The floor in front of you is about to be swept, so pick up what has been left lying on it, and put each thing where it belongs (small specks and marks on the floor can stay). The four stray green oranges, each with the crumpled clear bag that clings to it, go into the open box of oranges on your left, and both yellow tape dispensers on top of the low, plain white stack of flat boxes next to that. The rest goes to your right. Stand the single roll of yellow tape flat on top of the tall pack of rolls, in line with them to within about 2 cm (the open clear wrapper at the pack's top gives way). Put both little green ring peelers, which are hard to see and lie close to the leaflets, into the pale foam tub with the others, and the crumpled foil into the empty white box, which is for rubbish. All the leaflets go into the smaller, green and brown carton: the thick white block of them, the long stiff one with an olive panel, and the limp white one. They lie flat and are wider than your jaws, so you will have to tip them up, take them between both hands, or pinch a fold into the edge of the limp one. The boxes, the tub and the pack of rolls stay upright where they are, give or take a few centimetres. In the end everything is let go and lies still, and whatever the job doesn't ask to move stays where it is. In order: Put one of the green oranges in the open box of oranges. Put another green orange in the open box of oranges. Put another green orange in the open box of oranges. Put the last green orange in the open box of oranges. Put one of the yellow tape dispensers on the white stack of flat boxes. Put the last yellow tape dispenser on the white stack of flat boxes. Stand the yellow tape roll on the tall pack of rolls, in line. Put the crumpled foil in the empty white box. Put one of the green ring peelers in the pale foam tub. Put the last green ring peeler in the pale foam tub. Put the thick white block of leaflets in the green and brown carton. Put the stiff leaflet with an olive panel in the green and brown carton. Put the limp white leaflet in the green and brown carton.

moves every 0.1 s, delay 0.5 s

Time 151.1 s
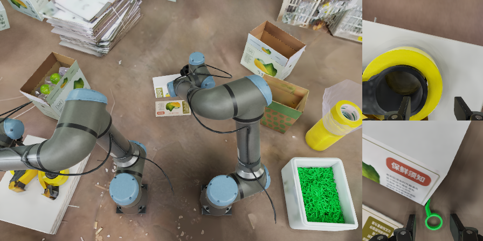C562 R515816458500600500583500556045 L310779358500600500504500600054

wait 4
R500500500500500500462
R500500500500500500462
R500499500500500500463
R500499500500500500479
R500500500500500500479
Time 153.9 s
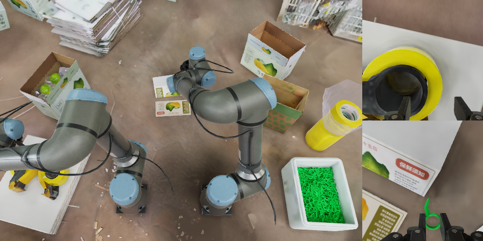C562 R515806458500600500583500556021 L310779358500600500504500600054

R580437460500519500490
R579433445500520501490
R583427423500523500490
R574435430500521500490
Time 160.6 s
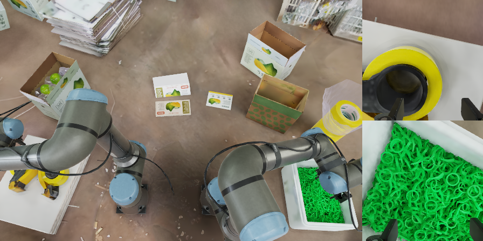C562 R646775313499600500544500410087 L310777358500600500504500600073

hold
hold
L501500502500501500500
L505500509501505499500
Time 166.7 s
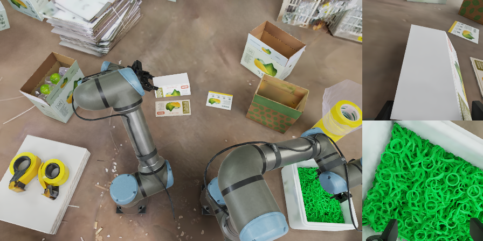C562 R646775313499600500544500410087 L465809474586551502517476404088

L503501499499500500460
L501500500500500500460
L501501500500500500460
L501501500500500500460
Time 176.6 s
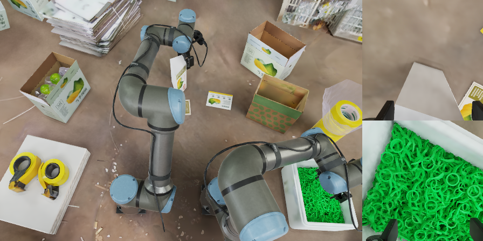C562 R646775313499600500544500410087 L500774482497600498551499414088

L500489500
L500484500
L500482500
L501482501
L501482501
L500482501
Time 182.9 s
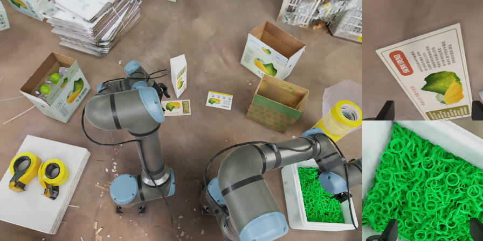C562 R646775313499600500544500410087 L477806436548587486528500596088

R452478564500484500500
R440476568501482500500
R434477562501482500500
R435481550500483500500
R446486535500485500500
R464492520500490500500
R484497509500495500500
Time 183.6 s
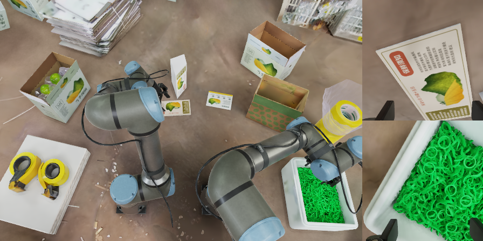C562 R632768333499600500558500419087 L477806436548586486528500596088

R495500503
hold
hold
hold
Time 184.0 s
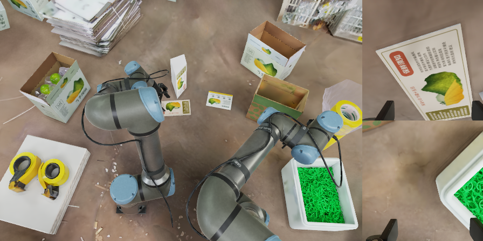C562 R612762348500600500572500431087 L477806436548586486528500596088

hold
R500499506
R501493526500496500500
R500486556500490500500
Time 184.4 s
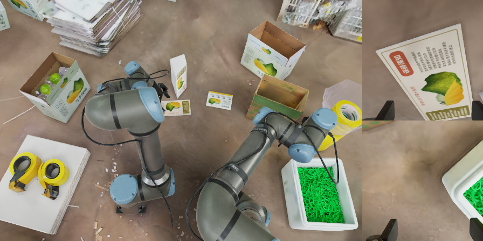C562 R611762349500600500573500432087 L477806436548586486528500596088

R495480588500485500500
R483478614500481500500
R465479636500478500500
R441483650500475500500
R455491599500484500500
R437495600500483500500
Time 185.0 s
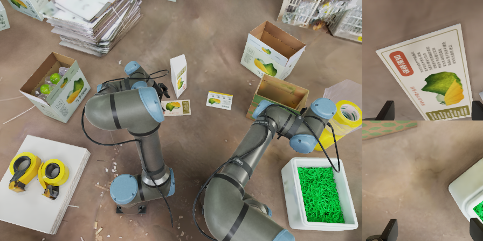C562 R611758365500600500580500440087 L477806436548586486528500596088

R411499608500480500500
R418500598500482500500
R405506585500483500500
R385511581500482500500
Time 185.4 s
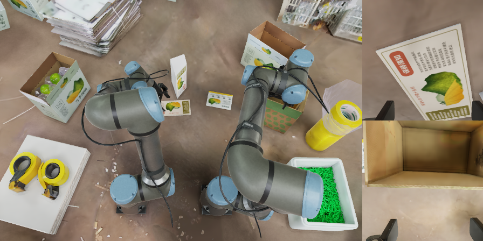C562 R595752414500600500593500464087 L477806436548586486528500596088

R395509571500483500500
R397513553500485500500
R391515544500485500500
R402513539500487500500
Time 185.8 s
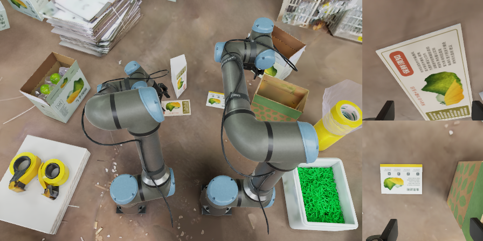C562 R570752444500600500598500482087 L477806436548586486528500596088

R419514523500490500500
R431512516500491500500
R430512515500491500500
R470505506500496500500
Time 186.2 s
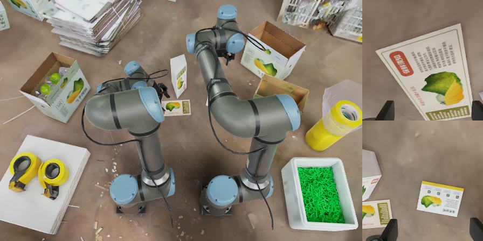C562 R527756471500600500600500505087 L477806436548586486528500596088

R493502501
hold
hold
hold
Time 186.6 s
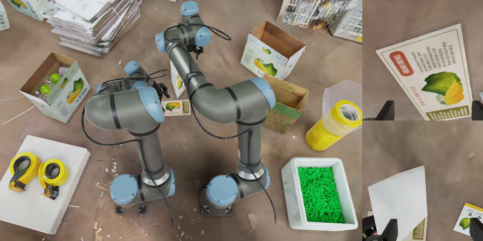C562 R499761478500600500598500518087 L477806436548586486528500596088

hold
R495503500 L500500500500500500460
R491506500 L500500500500500500460
R490510500 L500500500500500500460
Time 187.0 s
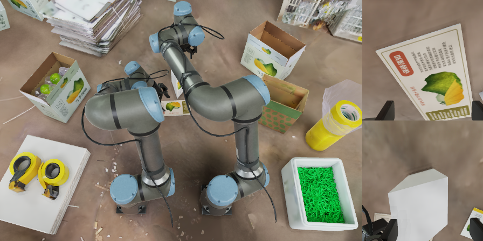C562 R497762478500600500598500518087 L477806436548586486528500596088

R493513500500499500500 L500500500500500500460
R496514500 L500500500500500500460
R498513499 L500500500500500500460
R500513500 L500500500500500500472
R500513500 L500500500500500500488
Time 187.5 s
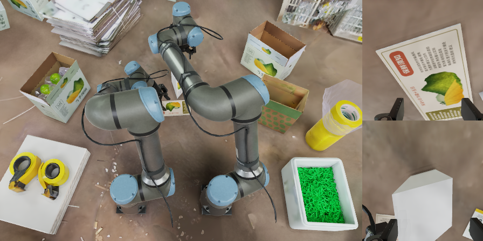C562 R495763478500600500598500518087 L477806436548586486528500596053

R500514500
R500514500
R502513500499500500495
R504512501499500500495
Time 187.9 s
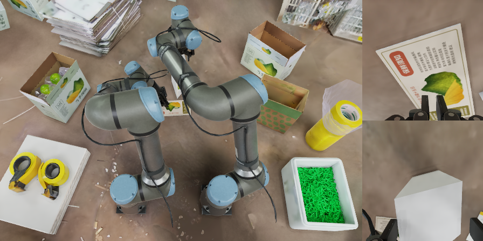C562 R494767478500600500598500519087 L477806436548586486528500596004

R506510501500500500489
R508510502500500500493
R506505501500500500460
R504501501500500500460
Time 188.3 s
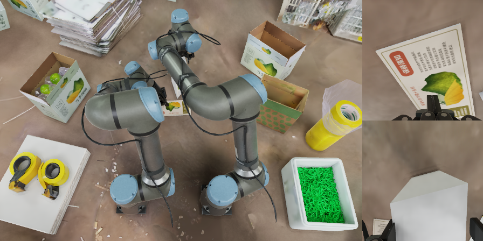C562 R494771478500600500598500519087 L477806436548586486528500596000

R501500500500500500460
R501500501500500500460
R500499500500500500460
R500500500500500500460
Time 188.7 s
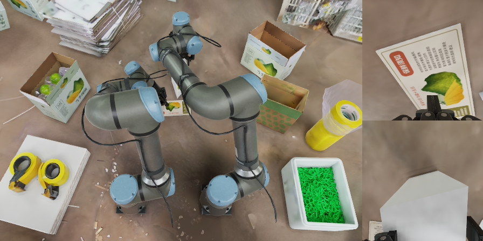C562 R496774479500600500598500519075 L477806436548586486528500596001

R500500500500500500460
hold
R500496500
R500493500
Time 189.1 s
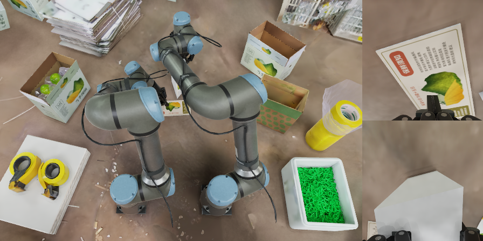C562 R496774479500600500598500519048 L477806436548586486528500596000

R500491501
R500489501
R500489501
R500490500
R500491501
R500493501
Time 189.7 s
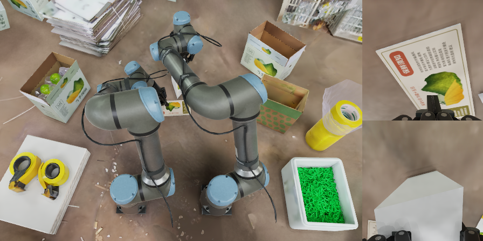C562 R496773479500600499598500519048 L477806436548586486528500596000

R500493501
R500493501
R500492501
R500492501
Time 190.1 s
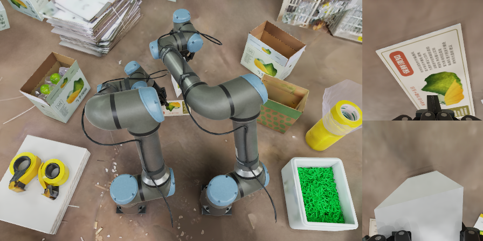C562 R496771478500600499598500519048 L477806436548586486528500596000

R500493500
R500494500
R500494501
R500495501
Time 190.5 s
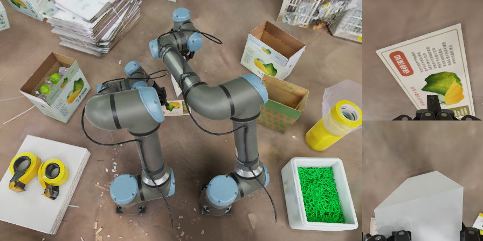C562 R496769479500600499598500519048 L477806436548586486528500596001

R500494501
R500495500
R500494500
R500494501
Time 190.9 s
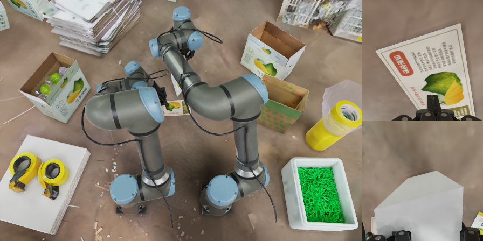C562 R496768479500600499598500519048 L477806436548586486528500596000

R500494501
R500494501
R500495500
R500494501
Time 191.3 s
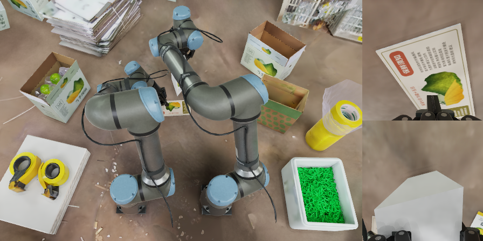C562 R496767479500600499598500519048 L477806436548586486528500596001

R500495501
R500496501
R500497500
R500497500
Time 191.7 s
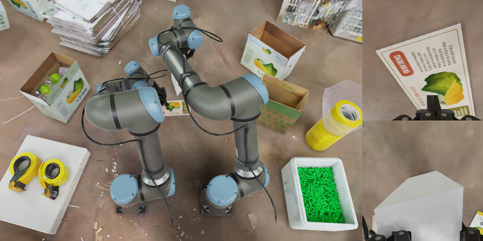C562 R496766479500600499598500519048 L477806436548586486528500596001

R500498500
hold
hold
hold
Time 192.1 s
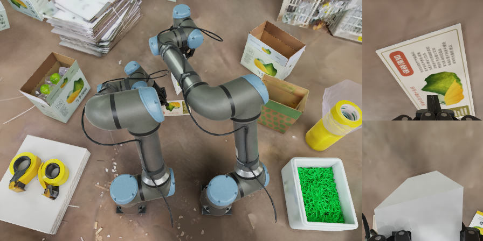C562 R496766479500600500598500519048 L477806436548586486528500596001

R513491500
R548469496
R595439487
R634414470501499499490
R595439476
R600436460
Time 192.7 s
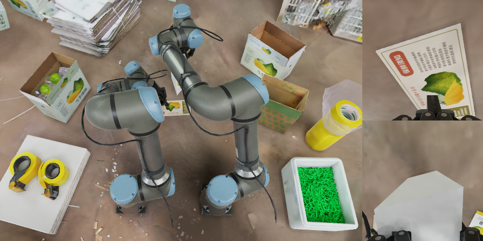C562 R497765479500600500598500519048 L477806436548586486528500596001

R605431443500499500490
R595438447
R576447444
R561457445500499500490
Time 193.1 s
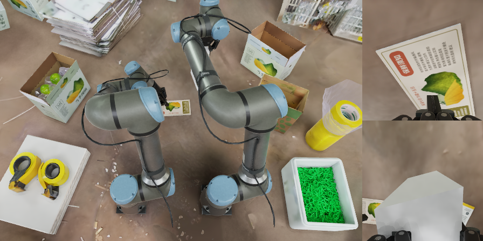C562 R536740470501600501598499520048 L477806436548586486528500596001

R564456442
R526480473
R506496494
hold
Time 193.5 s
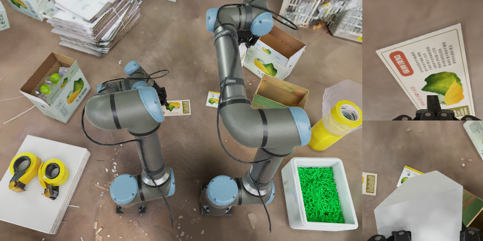C562 R563721454501600501598499521048 L477806436548586486528500596001

hold
hold
R501500500499499500490
R505500499499497500490
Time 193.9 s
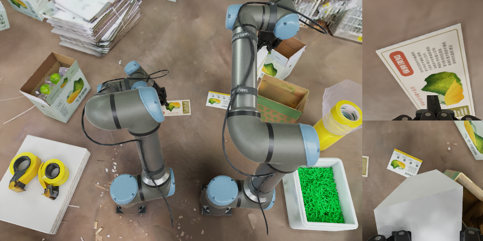C562 R579710439501600501598499521048 L477806436548586486528500596001

R511501498500493500490
R519501496500490500490
R524501495500487500490
R529499493500484500490
R532501492500482500490
R536500491500480500490
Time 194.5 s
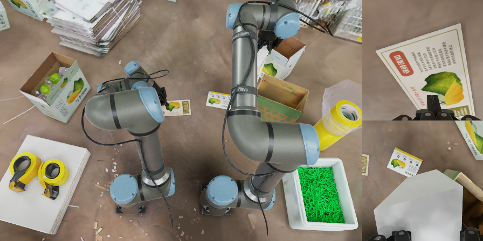C562 R581710439501600501597499525048 L477806436548586486528500596001

R537500489499480500490
R538500487499479500490
R538501485499479500490
R537501485500479500490
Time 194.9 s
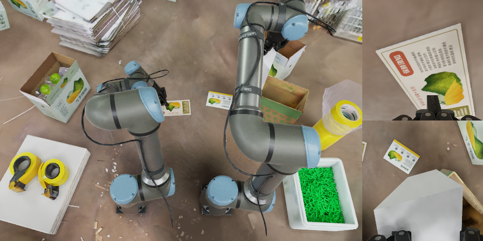C562 R590709436501600501590499543048 L477806436548586486528500596001

R536500485500479500490
R533500485500481500490
R530501486499482500490
R526501487499485500490
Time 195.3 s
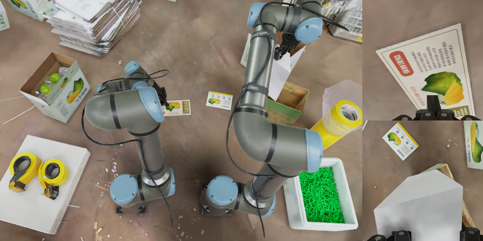C562 R604709431500600500576499565048 L477806436548586486528500596001

R522501489499487500490
R517501491500491500490
R510501494500494500490
R505501498
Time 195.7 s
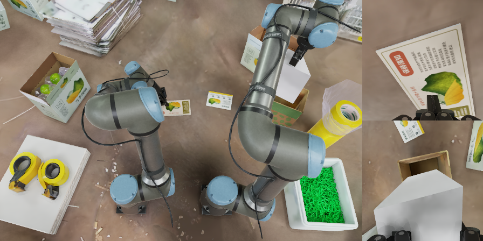C562 R616709426500600501558499582048 L477806436548586486528500596001

hold
hold
hold
hold
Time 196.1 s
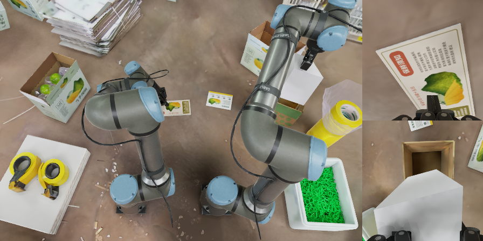C562 R622709422500600500546500589048 L477806436548586486528500596001

R501508502
R503528506
R504557511499501500490
R505582511
R503596507500502501490
R499600499
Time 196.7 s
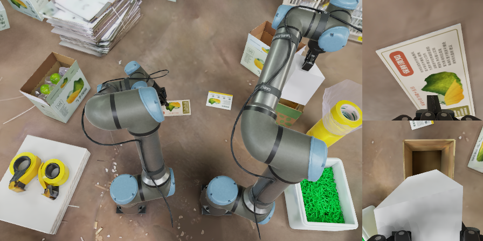C562 R622709422500600500545500589048 L477806436548586486528500596001

R496593492
R494577487
R495550490
R497523494
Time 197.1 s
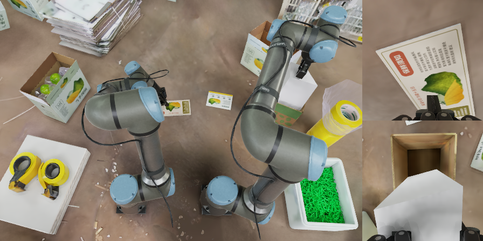C562 R624735426500600500546500589048 L477806436548586486528500596001

R499505499
hold
hold
hold
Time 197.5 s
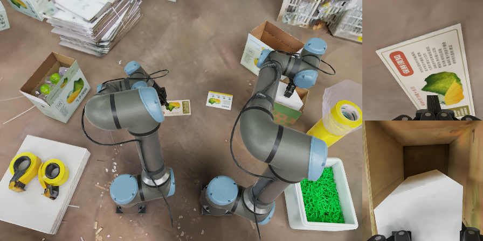C562 R622764422499600500547500588048 L477806436548586486528500596001

R500503500
R500506501
R500509501
R500510501
R500510500
R500510501
R500510500
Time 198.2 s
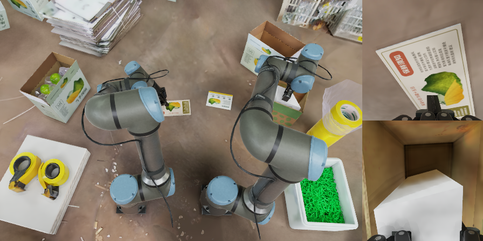C562 R622766422500600500547500588048 L477806436548586486528500596001

R500510501
R500506500499501500514
R500503500499501500506
R500501500500500500506
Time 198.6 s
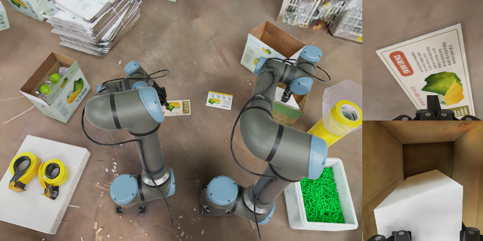C562 R622769422500600500547500588048 L477806436548586486528500596001

hold
R499496500
R500489499
R500484500
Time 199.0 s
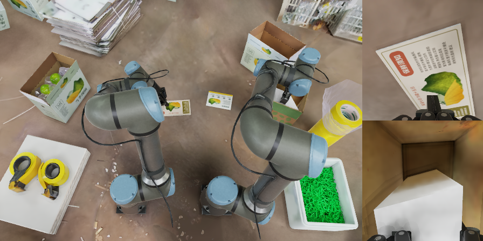C562 R623772422499600500548501588052 L477806436548586486528500596001

R500483501
R500484500
R500484500
R500484500500500499506
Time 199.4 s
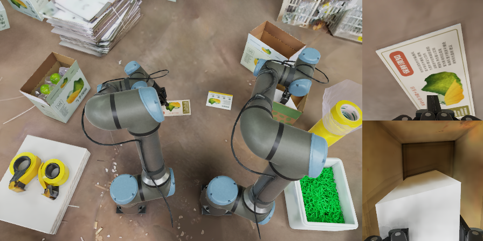C562 R622770422499600500547500588054 L477806436548586486528500596001

R500483500500500499506
R500484500500500500509
R500485501
R500491501
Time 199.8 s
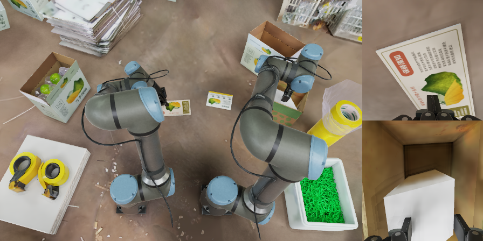C562 R622765422499600500547500588054 L477806436548586486528500596001

R500496500
hold
hold
hold
